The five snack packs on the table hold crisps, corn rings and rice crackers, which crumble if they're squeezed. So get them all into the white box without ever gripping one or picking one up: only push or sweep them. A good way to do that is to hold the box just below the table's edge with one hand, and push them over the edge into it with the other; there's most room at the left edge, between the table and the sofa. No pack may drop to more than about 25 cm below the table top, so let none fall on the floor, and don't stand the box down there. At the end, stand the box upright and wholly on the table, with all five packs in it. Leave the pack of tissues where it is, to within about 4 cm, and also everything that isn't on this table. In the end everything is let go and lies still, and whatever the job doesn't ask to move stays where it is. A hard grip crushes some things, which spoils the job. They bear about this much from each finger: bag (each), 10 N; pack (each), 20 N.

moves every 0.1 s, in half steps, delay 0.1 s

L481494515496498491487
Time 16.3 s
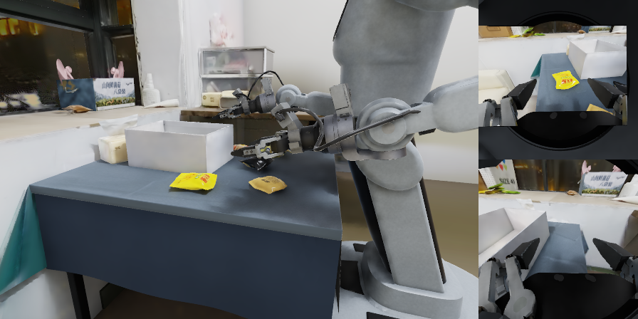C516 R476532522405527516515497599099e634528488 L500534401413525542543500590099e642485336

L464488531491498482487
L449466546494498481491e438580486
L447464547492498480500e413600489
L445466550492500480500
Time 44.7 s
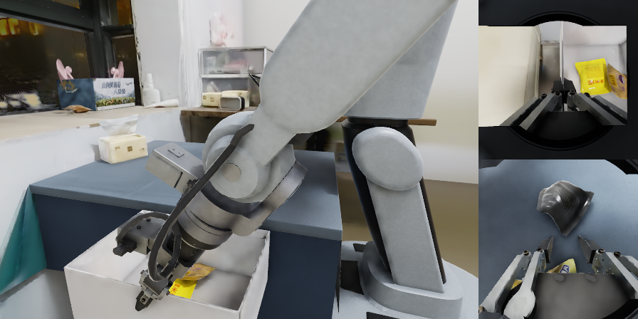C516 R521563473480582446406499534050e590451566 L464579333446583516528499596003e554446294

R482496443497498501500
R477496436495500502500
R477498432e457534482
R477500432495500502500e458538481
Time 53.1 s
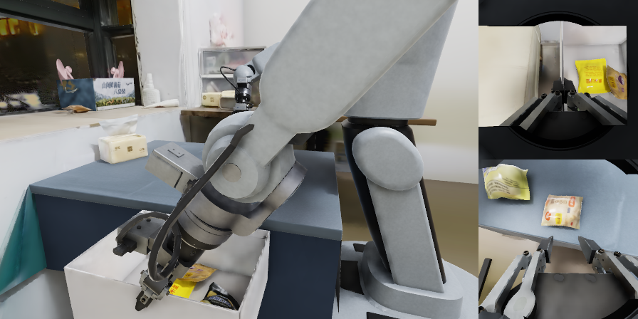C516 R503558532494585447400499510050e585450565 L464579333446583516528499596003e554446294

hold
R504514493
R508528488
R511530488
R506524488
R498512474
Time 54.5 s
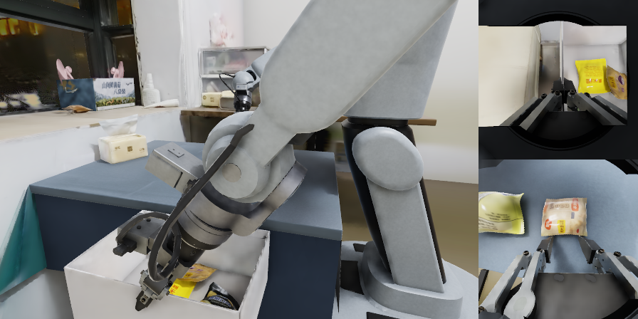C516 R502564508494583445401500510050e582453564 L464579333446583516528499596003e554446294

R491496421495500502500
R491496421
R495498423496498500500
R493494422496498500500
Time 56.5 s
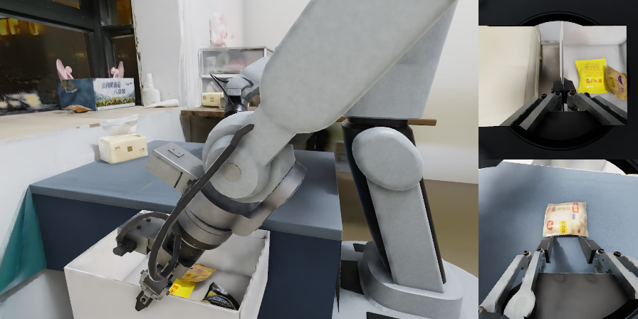C516 R495564435493575434400500510050e557473546 L464579333446583516528499596003e554446294

R489498429495500502500
R490498427e477534461
R490498427e478536459
R488496426496500500500
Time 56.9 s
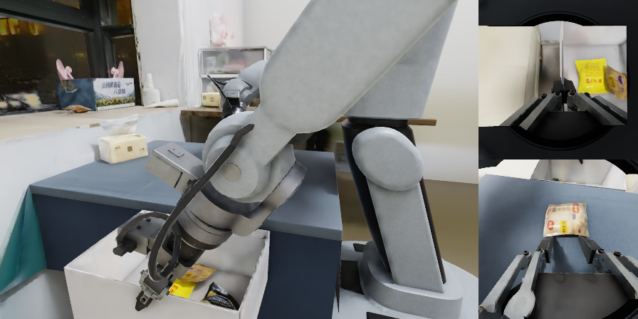C516 R494564420493573432400500510050e551478539 L464579333446583516528499596003e554446294

R488496426
R488500431496502500500
R490498427
R490500427
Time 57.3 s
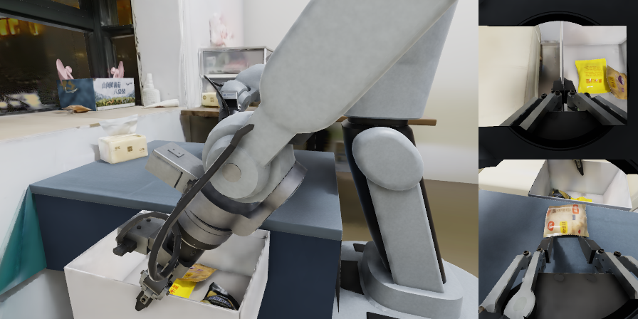C516 R493564405493572430400500509050e546484530 L464579333446583516528499596003e554446294

R490498427497500501500
R490496427
R491500452
R493492449
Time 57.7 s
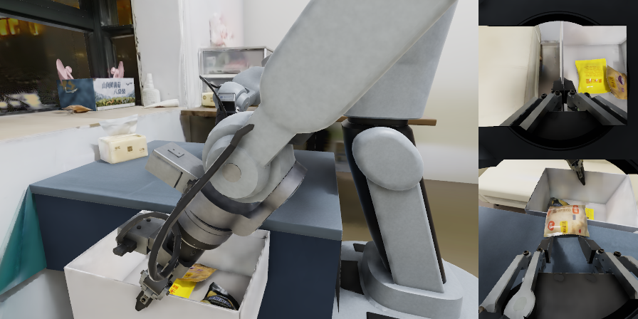C516 R492563391494571429400500509050e541487520 L464579333446583516528499596003e554446294

R492490442502504501500
R497486445
R514466507500504500500
R522448566503508499500
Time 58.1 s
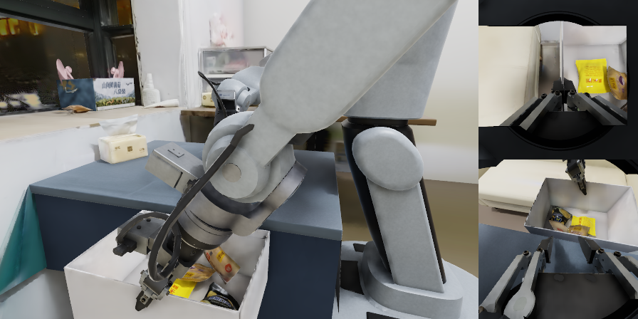C516 R492561382493571430401500510050e539488514 L464579333446583516528499596003e554446294

R525444578503508499500e520454583
R527452561502504501500e516450569
R529468562504504500500
R522480545
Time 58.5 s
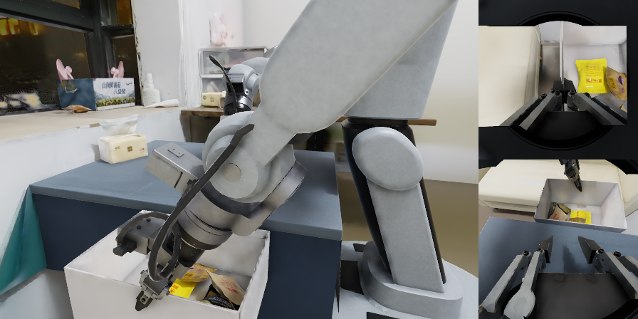C516 R496553396490573432401500516050e543481528 L464579333446583516528499596003e554446294

R520486544502504501500
R522488557502506501500e522456549
R526492572503506499500e528446559
R519496550
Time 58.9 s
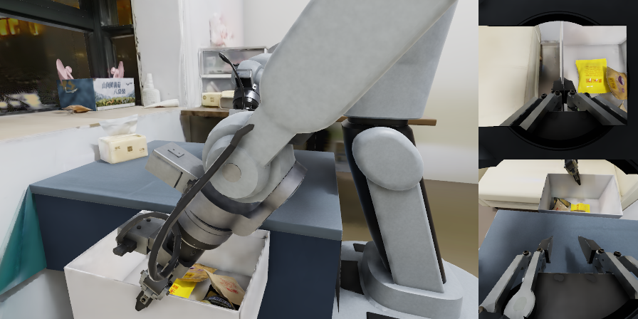C516 R501550407488574433402501519050e548477537 L464579333446583516528499596003e554446294

R522500549503504499500
R526498558503506499500
R528500573504508500500e540454550
R520498549e519452532
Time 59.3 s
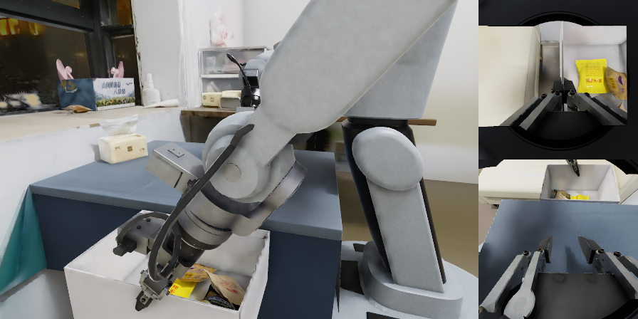C516 R505550418486575435403501523050e555471545 L464579333446583516528499596003e554446294

R522498549504502500500
R525498560503504499500
R528500573503506499500
R520500549503504499500
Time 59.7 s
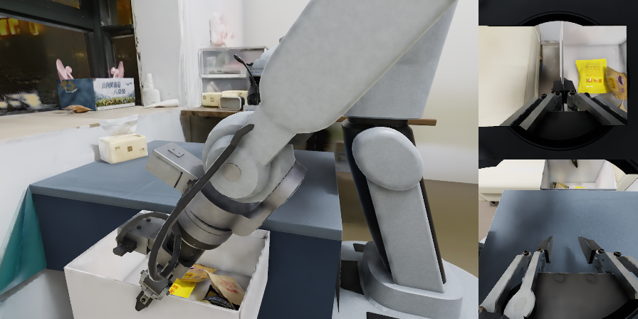C516 R509550430484576437403501526050e562464553 L464579333446583516528499596003e554446294

R521498547503504499500e532466525
R524496558503506499500e543460529
R527500575505508498500
R522498549
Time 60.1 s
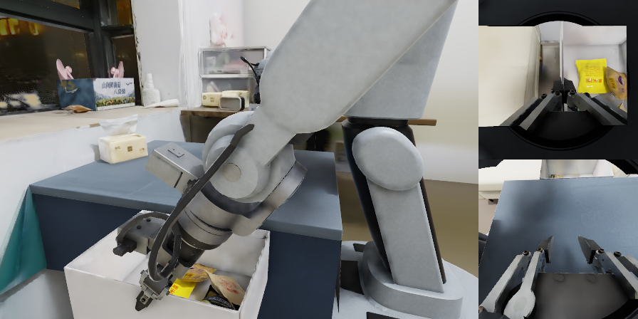C516 R513550439482577439404501529050e569459558 L464579333446583516528499596003e554446294

R521498547503504499500
R524498558503506499500
R529500571504508500500
R520498549
